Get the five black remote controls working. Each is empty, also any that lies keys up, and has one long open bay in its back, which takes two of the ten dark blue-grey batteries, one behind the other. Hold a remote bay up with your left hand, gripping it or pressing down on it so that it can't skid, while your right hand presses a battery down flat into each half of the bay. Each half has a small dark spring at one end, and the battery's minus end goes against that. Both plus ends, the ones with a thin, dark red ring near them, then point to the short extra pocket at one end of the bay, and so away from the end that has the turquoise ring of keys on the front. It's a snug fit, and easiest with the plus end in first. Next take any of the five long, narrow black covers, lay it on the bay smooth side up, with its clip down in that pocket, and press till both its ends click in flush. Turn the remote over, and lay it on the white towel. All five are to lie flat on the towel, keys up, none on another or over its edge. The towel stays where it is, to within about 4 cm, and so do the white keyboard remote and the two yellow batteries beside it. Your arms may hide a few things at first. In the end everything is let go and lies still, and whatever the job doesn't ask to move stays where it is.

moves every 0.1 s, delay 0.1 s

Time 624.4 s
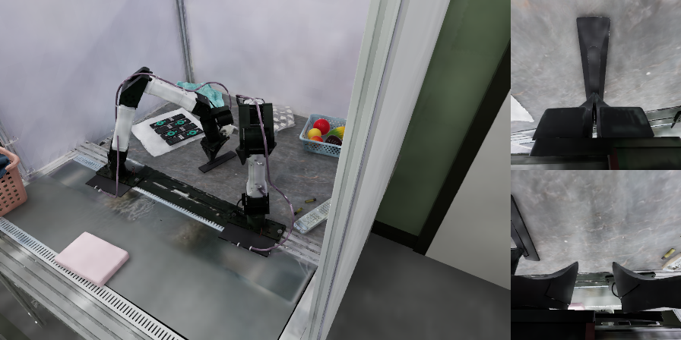C539 R498704502509598516583502444069 L454718532517597515569499428000

L489540497497500512500
L487542497497500512500
L487543497497500512500
L486545497497500512500
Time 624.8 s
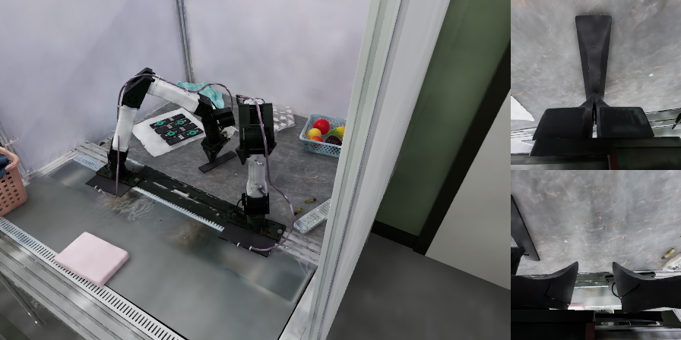C539 R498704502509598516583502444069 L454719532514598514569501428000

L485548496497500513500
L484550496497500513500
L483553496497500513500
L482555496497500514500
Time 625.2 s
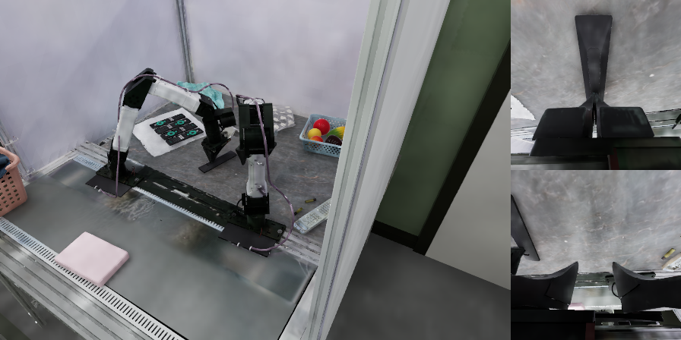C539 R498704502509598516583502444069 L454719532512598514569502428000

L482555496497500513500
L482554496497500513500
L482554496497500512500
L482554496497500513500
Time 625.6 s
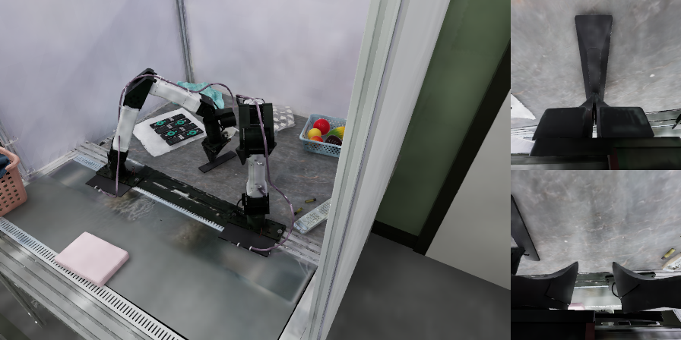C539 R498704502509598516583502444069 L454720532511598514569502428000

L482554496497500513500
L482554496497500512500
L482554496497500512500
L482554496497500512500
L482554496497500512500
L482554496497500512500
L482554496497500512500
L482554496497500512500
L482554496497500512500
L500500500500500500500
hold
L500502500
L500503500
L499503500
L502489501501500496500
L505474502502500492500
L505471502502500491500
L496468512505500488500
